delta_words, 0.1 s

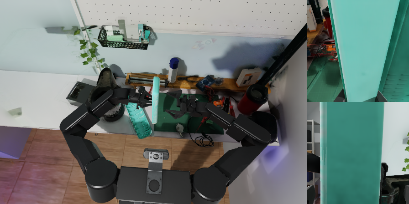R 79 818 479, -94 -33 8, 9 -3 100, 98. L 10 863 507, 97 24 -7, -7 0 -100, 24. Camera 1149, 0 86 50, 100 0 0

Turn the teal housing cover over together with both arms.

R left 16 near 6 tipnear 1 ccw 1 tipleft 1 open 2 L right 0 tipaway 0 close 24
